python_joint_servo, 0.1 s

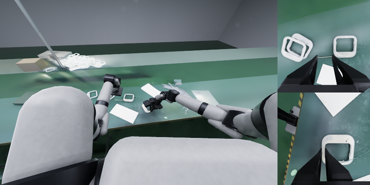R joints -26 33 -50 -95 -27 11 -71, 457 -39 18, -15 32 -94, 90 43 1, 9. L joints -12 14 -1 -98 10 83 -7, 576 242 67, 36 -3 -93, -10 -100 -1, 42. Torso joints 680. Base. Camera 65 62 622, 70 0 -72, 2 -100 1
right.servo_j([-0.461, 0.575, -0.865, -1.650, -0.478, 0.185, -1.245])
right.gripper.move(0.009)
left.servo_j([-0.206, 0.238, -0.020, -1.711, 0.168, 1.450, -0.126])
left.gripper.move(0.042)
torso.move(0.680)
base.move(0.000, 0.000, 0.000)

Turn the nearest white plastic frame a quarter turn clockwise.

right.servo_j([-0.461, 0.584, -0.865, -1.675, -0.476, 0.204, -1.247])
right.gripper.move(0.001)
